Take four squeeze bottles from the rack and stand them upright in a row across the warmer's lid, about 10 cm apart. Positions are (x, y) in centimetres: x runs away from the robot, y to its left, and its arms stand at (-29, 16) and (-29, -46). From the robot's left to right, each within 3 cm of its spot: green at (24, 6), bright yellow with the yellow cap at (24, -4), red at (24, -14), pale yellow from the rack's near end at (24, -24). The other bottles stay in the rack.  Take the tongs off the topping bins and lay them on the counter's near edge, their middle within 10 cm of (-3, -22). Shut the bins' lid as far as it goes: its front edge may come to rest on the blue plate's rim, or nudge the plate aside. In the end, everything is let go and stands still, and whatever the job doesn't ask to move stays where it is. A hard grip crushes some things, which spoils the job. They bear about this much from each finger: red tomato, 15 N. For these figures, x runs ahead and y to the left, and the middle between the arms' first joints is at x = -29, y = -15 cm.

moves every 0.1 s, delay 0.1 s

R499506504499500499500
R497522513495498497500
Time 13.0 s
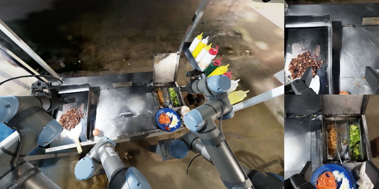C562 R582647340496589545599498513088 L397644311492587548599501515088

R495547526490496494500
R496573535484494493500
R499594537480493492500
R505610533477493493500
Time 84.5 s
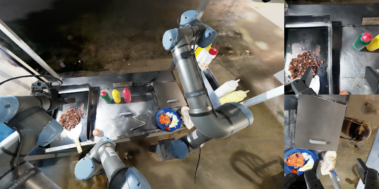C562 R596625378533594494587472540063 L397644311492587548599501515088

R595452436483497500500
R584455430483497501500
R573459427485498503500
R561463427486498504500
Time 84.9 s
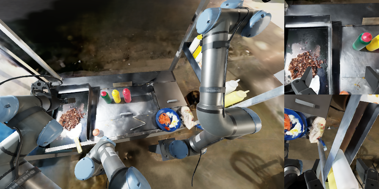C562 R624609356533592477586481547063 L397644311492587548599501515088

R551468429488498505500
R541473435489498505500
R532478442491499504500
R523482453492499504500
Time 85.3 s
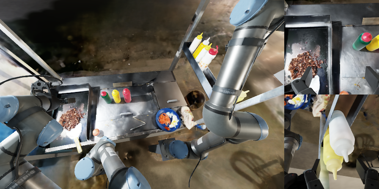C562 R642598331528589464586494551063 L397644311492587548599501515088

R515488465494499503500
R509492479497500502500
R504497491
R501499497
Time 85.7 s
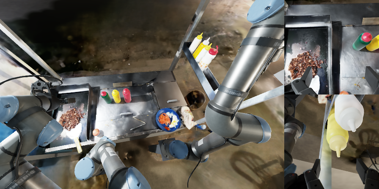C562 R648593319525588459585500552063 L397644311492587548599501515088

hold
hold
hold
hold
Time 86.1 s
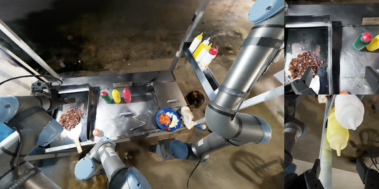C562 R648593318525587459586500552063 L397644311492587548599501515088

R503504497
R505508495
R507512492
R507512492
R507513492
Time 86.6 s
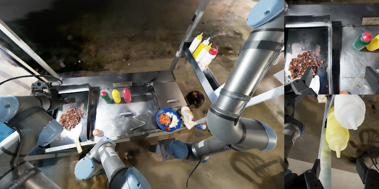C562 R649596317525588459586500552063 L397644311492587548599501515088

R506513494
R505514495
R504514496
R503515496
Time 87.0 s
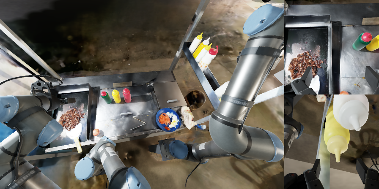C562 R651601315525588459586500552063 L397644311492587548599501515088

R502515497
R502516498
R501516499
R501516499
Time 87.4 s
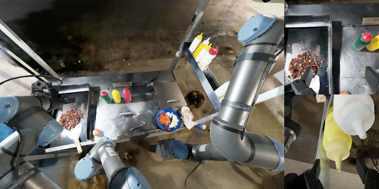C562 R652607314525588459586500552063 L397644311492587548599501515088

R500515499
R500514500
R500513500
R501509500500500500460
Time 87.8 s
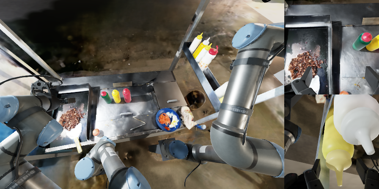C562 R652612314525588459586500552063 L397644311492587548599501515088

R500504499500500500460
R500500500500500500460
R500500500500500500460
R500500500500500500460
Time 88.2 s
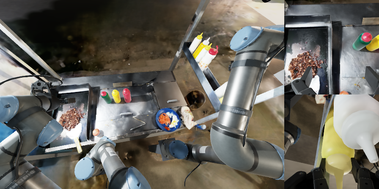C562 R652614314525588459586500552044 L397644311492587548599501515088

R500500500500500500460
R500500500499500500460
hold
hold
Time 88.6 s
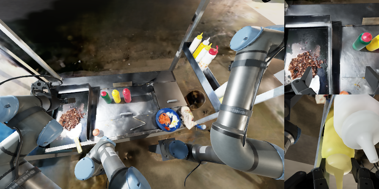C562 R652614314525587458586500552044 L397644311492587548599501515088

hold
hold
R500494500
R500488500
R500500500
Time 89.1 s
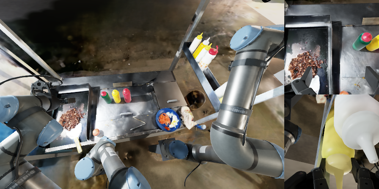C562 R652614314525587458586501552044 L397644311492587548599501515088

R500500500
R500508500
R499507500
R499504500
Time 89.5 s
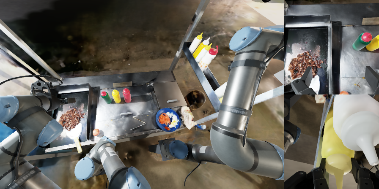C562 R652615314526587459585500552045 L397644311492587548599501515088

R499502501
R500508499499500500460
R500505500499500501460
R500505500499500501460
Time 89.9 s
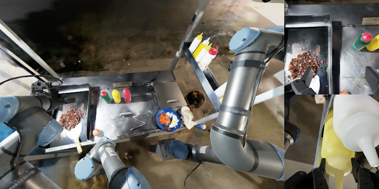C562 R652615314526587459585500552045 L397644311492587548599501515088

R499501501499500501460
R499511500499500501460
R499505500500500500460
R500514499
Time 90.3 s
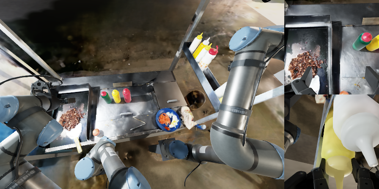C562 R652615314526587458585500552045 L397644311492587548599501515088

R499508500499501501460
R499508499499501501460
R499510500498501501460
R498507500499501501460
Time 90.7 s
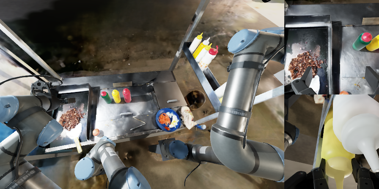C562 R652616314526587459585499552045 L397644311492587548599501515088

R498508500498501501460
R498508499499501501460
R498508500
R498507499
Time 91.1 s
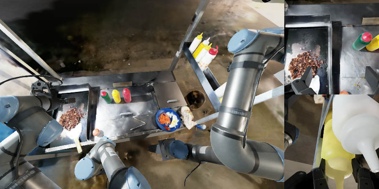C562 R652616314527587459585499552045 L397644311492587548599501515088

R498509500
R497507499
R497510500
R497507499
